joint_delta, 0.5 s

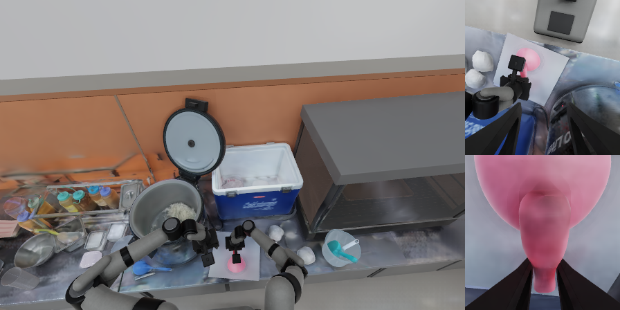R joints -26 25 -44 -84 -66 -53 -73, 400 -58 56, -5 0 -100, -2 100 0, 25. L joints -63 63 -59 -132 -7 -22 -80, 300 52 358, -11 -19 -98, -23 96 -16, 49. Camera -40 -38 1305, 68 -3 -73, -6 -100 -2

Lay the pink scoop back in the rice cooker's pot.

R501502500499499500502539 L500500500500500500500501
